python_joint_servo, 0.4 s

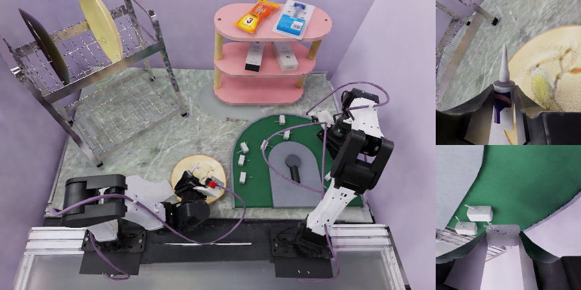R joints -20 111 91 -75 0 -60, 302 -447 98, -7 2 -100, 64 -76 -6, 38. L joints -80 93 24 39 -72 13, 206 73 86, 98 -11 -16, -19 -74 -65, 26. Camera -175 -9 962, 50 -1 -87, 2 -100 3
right.servo_j([-0.352, 1.937, 1.594, -1.301, 0.001, -1.053])
right.gripper.move(0.038)
left.servo_j([-1.398, 1.632, 0.424, 0.684, -1.251, 0.226])
left.gripper.move(0.026)

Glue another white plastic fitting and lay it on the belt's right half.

right.servo_j([-0.453, 1.899, 1.405, -1.103, 0.017, -1.288])
right.gripper.move(0.000)
left.gripper.move(0.000)
